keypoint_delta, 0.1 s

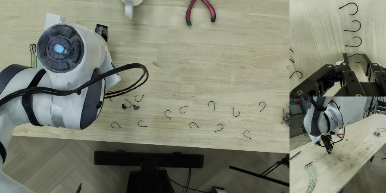R -129 728 7, -1 100 -1, 24 1 97, 28. Camera 751, -2 99 -15, 100 2 0

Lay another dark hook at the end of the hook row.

R500508504506499527493499473
